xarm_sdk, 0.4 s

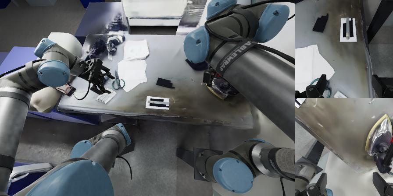R 395 -267 252, -27 -33 -90, 77 -64 0, 87. L 354 263 203, 0 -50 -86, -100 0 0, 87. Camera 85 -6 752, 36 11 -93, 11 -99 -7
right.set_servo_cartesian([394.6, -267.4, 252.2, -179.7, 25.2, 50.6])
right.set_gripper_position(848)
left.set_servo_cartesian([354.1, 262.5, 202.7, 179.9, -30.2, -90.2])
left.set_gripper_position(844)

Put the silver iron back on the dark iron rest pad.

finish()
